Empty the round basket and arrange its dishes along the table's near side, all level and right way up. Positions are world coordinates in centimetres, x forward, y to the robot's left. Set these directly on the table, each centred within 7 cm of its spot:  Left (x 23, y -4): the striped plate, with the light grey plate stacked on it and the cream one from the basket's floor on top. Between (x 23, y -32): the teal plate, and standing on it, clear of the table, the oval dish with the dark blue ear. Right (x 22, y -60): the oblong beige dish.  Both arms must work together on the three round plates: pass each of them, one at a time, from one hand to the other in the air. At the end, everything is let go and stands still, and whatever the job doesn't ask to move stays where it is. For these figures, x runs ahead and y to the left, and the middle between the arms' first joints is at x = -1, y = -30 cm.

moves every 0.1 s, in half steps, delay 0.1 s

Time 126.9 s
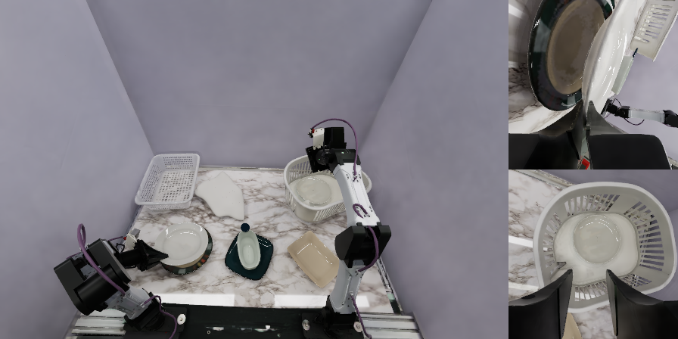C545 R571650408503565576595474518045 L420706341567552553538415535006

R517598515472514545500 L498504500
R518598517474516545500 L498504501
R517602513474516547500 L498502501
R513596514476516546500
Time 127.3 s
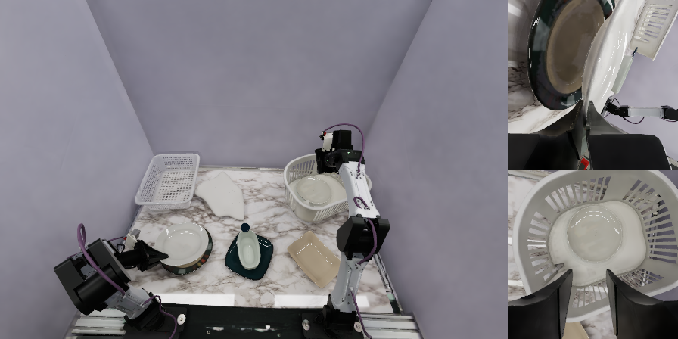C545 R581660412505571571599486507045 L420706341567552553538415536006

R515596514480518547500
R516598517480520547500
R513594516482518545500
R515600514482520545500
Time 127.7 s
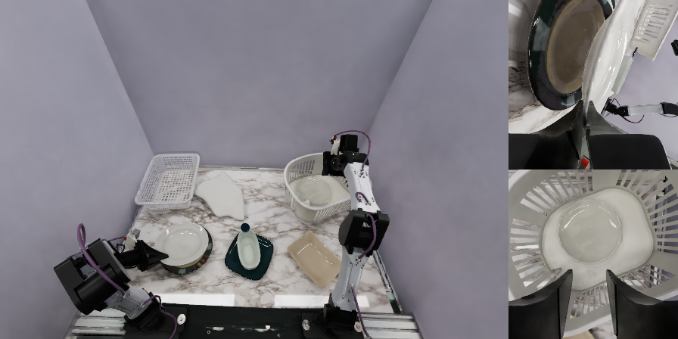C545 R590669415506575566600497493045 L420706341567552553538415536006

R515604514482520547500
R511596513484520546500
R512598511484520546500
R512600509484522546500
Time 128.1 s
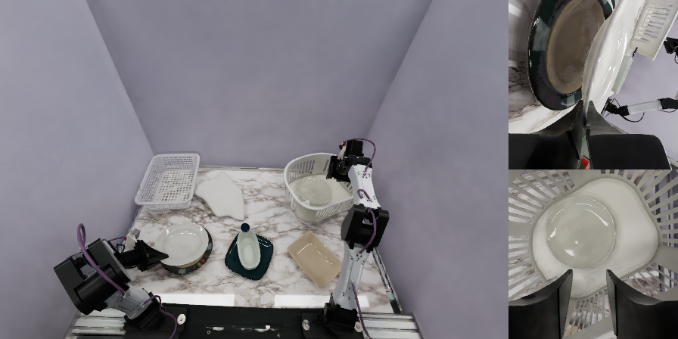C545 R599680418507578562598507479045 L420706341567552553538415536006

R508594508487520544500
R508592508487522544500
R502586507489520543500
R497578505490516541500
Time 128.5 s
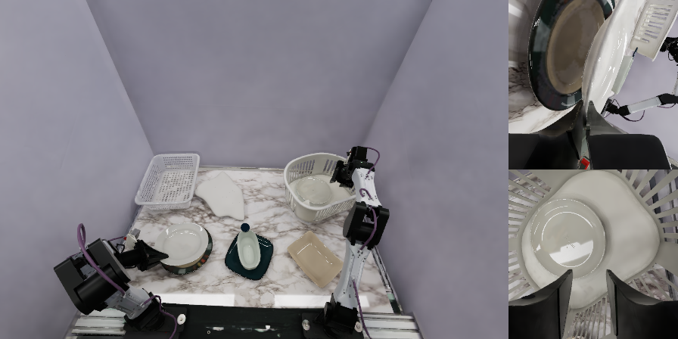C545 R607690419508581558593516466045 L420706341567552553538415535006

R489570503490512539500
R481560501491508537500
R477556500491506535500
R474554496492504533500
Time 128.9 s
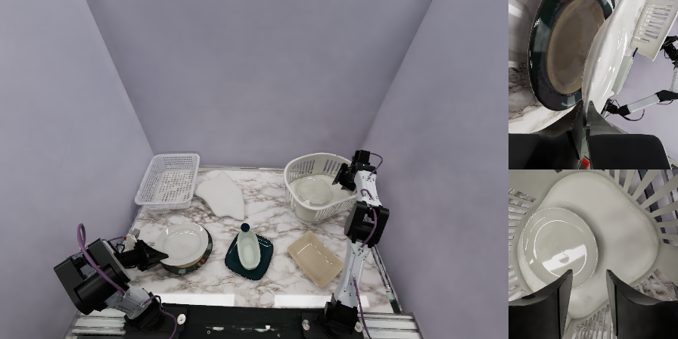C545 R612696421508582557588521457045 L420706341567552553538415535006

R474552496490502531500
R474552496490502531500
R475554494490502531500
R471556491488502532500
